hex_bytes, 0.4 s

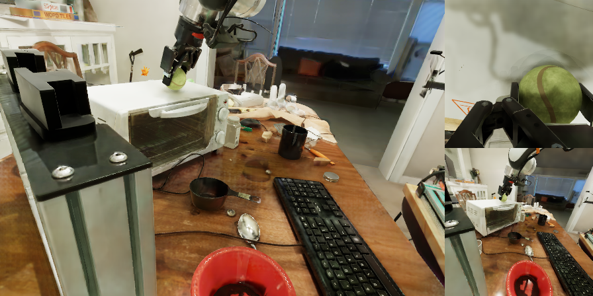R -122 148 702, -32 93 15, -42 0 -91, 65. Camera 375, 4 44 90, 100 -10 0

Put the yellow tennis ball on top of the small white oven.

800800800800800800000
